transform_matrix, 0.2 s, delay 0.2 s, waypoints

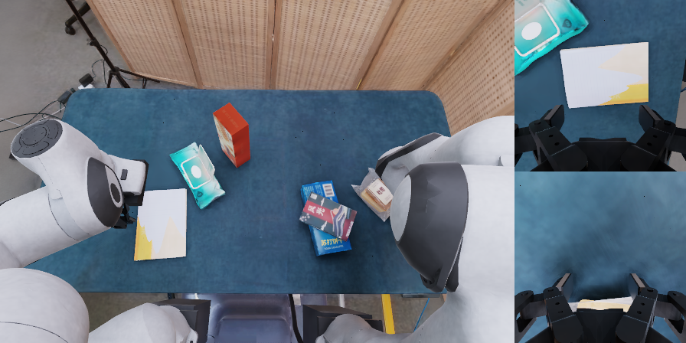R 369 -431 17, 0 1 -100, -73 68 0, 64. L 312 319 196, 0 -1 -100, -100 -4 0, 85. Camera 137 11 862, 38 1 -93, 4 -100 1
right matrix: -0.683 -0.731 0.000 0.369 -0.731 0.683 0.007 -0.431 -0.005 0.005 -1.000 0.017; gripper: 0.064
left matrix: 0.037 -0.999 0.001 0.312 -0.999 -0.037 -0.006 0.319 0.006 -0.001 -1.000 0.196; gripper: 0.085

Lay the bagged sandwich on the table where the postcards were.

right matrix: -0.751 -0.660 -0.001 0.417 -0.660 0.751 -0.002 -0.375 0.002 -0.001 -1.000 0.021
left matrix: 0.035 -0.999 -0.002 0.312 -0.999 -0.035 -0.002 0.319 0.002 0.002 -1.000 0.196
